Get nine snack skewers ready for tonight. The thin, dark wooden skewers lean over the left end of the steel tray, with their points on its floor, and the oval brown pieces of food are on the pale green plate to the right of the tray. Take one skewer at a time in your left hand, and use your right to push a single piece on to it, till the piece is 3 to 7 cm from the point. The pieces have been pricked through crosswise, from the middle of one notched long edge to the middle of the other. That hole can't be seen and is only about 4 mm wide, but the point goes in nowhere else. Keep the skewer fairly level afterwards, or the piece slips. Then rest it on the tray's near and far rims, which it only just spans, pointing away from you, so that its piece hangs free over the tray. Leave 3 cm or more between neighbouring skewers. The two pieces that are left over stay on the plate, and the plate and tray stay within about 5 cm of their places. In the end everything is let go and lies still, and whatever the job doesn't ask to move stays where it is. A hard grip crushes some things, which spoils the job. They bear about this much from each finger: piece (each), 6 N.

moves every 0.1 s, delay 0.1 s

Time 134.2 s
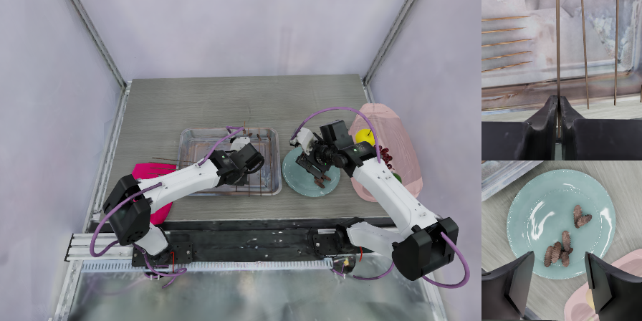C561 R556705360467583544555479581060 L492715350506586551600499491002

R514517478485507508500 L495516510505490502499
R509517479486505507500 L494519506504493503499
R509517480487504507500 L493522504502495504499
R507516481488503506500 L491522502502496504499
R502515482490501505500 L491519502501497504499
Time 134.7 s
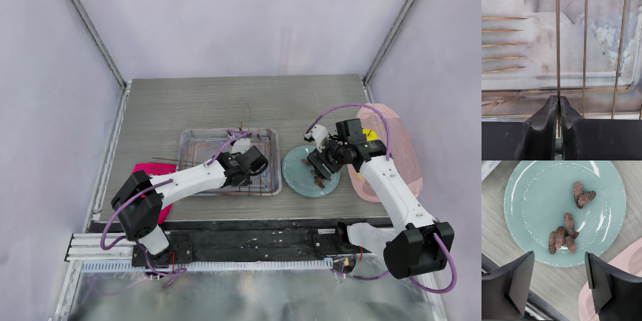C561 R563707358467585540566491574060 L494719352503585553600498498002

R498513483492499504500 L491517502501497504499
R497513484493498503500 L492516502500497504499
R497512485493498503500 L492516501500497504499
R498512485493498503500 L491516500499497503499
R498510487494498502500 L491516500499497503499
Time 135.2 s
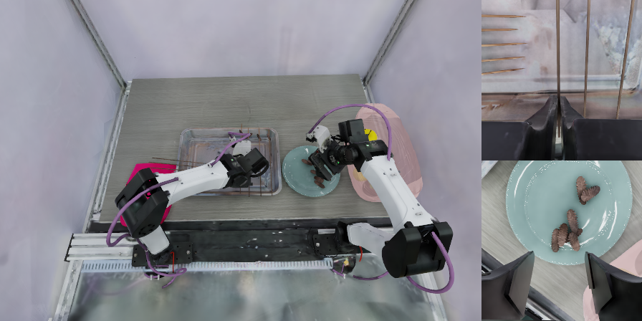C561 R564708357465586537567496574060 L494723352502585552600499499002

R499506492496499501500 L491514500499497503499
R499502496 L491513499499498503499
L491511499500498503499
L491510499500498503499
L490510499500498503499
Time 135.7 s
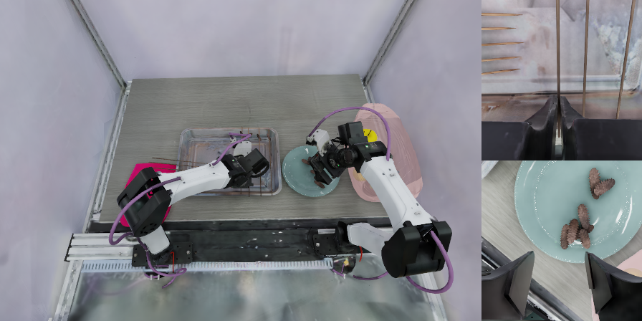C561 R563710354463587532567500574060 L495724352502586551600498499002

L489510499500497503499
L491508500500498503499
L494504501501498502499
L496501503
L497500503
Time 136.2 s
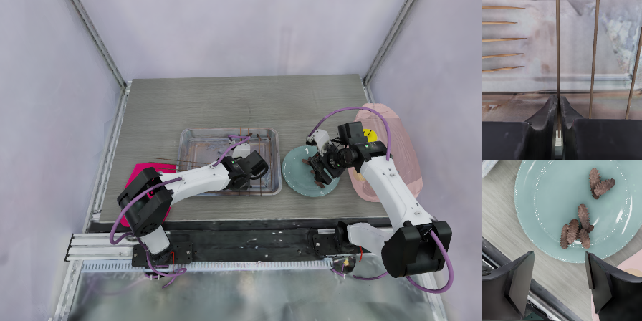C561 R563710354463587532567500575060 L493727351500587550600500499002

L497500503
L498499502
L498500502
hold
hold
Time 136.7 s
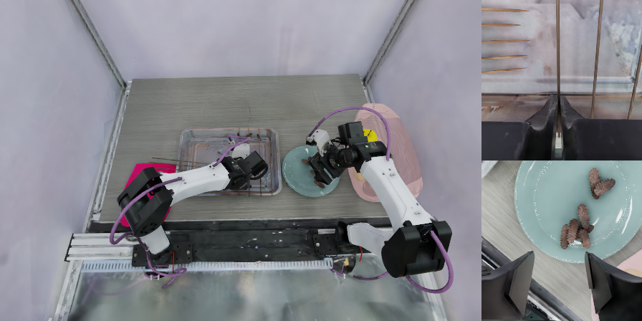C561 R563710354463587532567500575060 L493727351499586551600501500002

hold
hold
R500502505498505500480 L500500500500500500517
R500505508496509500480 L500501500500500500517
R500508514493516499485 L500500499500500500514
R499507520492522499500
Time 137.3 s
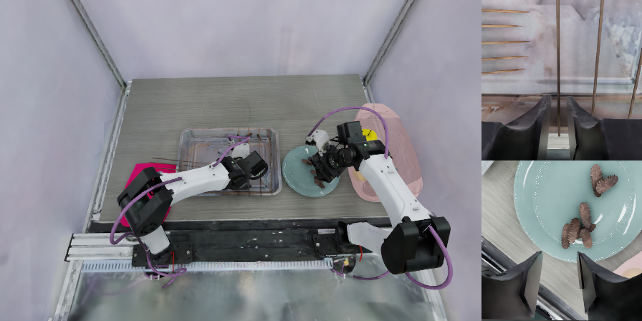C561 R564712354465589529569503572041 L492727351499586552600501501017

R498504525492526498500 L500494500
R498501530493528499500 L500489500
R498500531493530498500 L500479500
R498501530493530498500 L500469500
R497502529493530498500 L500464502500502500500
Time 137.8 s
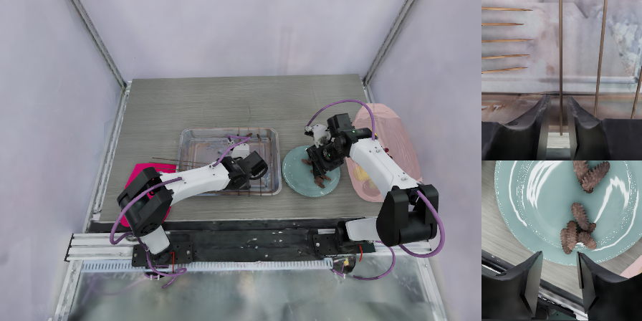C561 R564718359475594522586511550041 L492726351498586551600502501017

R497502528493530498500 L498464502500503499500
R497502527492530498500 L487470504499509500500
R498503527491530498500 L477473505498515501500
R498503524490530498500 L471478507497522501500
R499504521489530498500 L467485505496528502500
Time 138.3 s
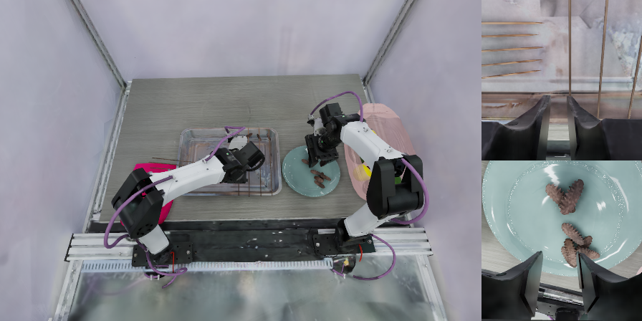C561 R562722368484598515597513518041 L488718355498586551600503497017

R499504519489530497500 L467492504495532502500
R500504518488530497500 L471494506495535501500
R501503516489527497500 L474493508496536500500
R503502513490525497500 L476492508497537499500
R504499507493518497500 L476491508497538499500
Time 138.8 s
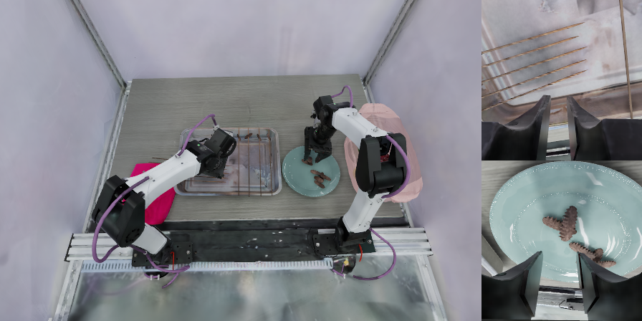C561 R560726376489599505598512487041 L470718358506590543595508471017

R504496504496512498500 L476491508497539498500
R504494501498508498500 L476492508497539498500
R504494502500506498500 L476492506497539498500
R504494503500505498500 L476492505497539499500
R504494503500504498500 L477491506497539499500
